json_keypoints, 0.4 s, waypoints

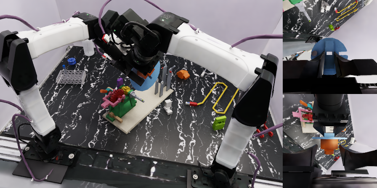R 207 -10 294, 63 28 -72, 76 -43 50, 83. L 250 12 253, 7 -69 -72, 75 -44 50, 32. Camera -351 -97 716, 71 13 -69, 18 -98 0
{"right": {"points": [131.3, -43.0, 381.0, 168.5, 12.0, 268.6, 246.0, -31.8, 319.6]}, "left": {"points": [241.0, 94.7, 339.9, 269.2, 0.5, 266.3, 230.3, 23.3, 240.6]}}

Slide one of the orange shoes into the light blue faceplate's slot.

{"right": {"points": [115.6, -55.8, 404.7, 152.2, -5.7, 289.8, 229.9, -48.7, 342.0]}, "left": {"points": [238.4, 119.6, 343.1, 259.9, 40.7, 254.7, 246.6, 51.3, 244.2]}}
